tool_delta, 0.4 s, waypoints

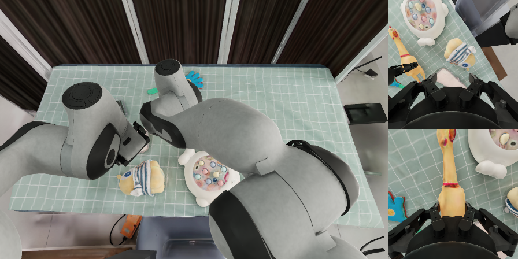R -71 794 396, 0 100 0, -38 0 -93, 60. L -202 654 215, -1 100 0, -62 0 -78, 85. Camera 867, 0 91 41, 100 0 0

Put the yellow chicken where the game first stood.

R494498529500500500460 L500500499500500500501
